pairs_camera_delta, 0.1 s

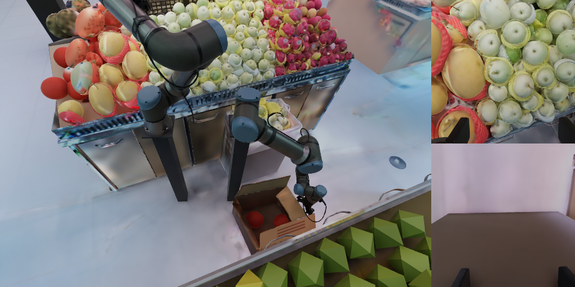R 666 501 1559, -7 63 78, 41 73 -55, 87. L -381 -640 998, -1 14 99, 100 -2 2, 88. Camera 1891, 0 -59 -80

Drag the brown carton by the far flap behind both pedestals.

R: position x=-17 y=+7 z=+0 rotation rx=-0.2 ry=-0.7 rz=+1.5 grip=+1 | L: grip=+1
